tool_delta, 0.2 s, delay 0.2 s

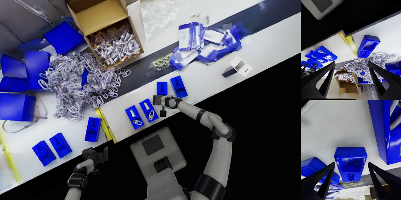R 85 1036 113, -1 98 17, -100 -1 2, 88. L -307 904 -199, -1 93 38, -100 0 -2, 89. Camera 1079, 0 99 11, 100 0 0

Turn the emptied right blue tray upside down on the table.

R503500510501501499501 L500500500500500500501
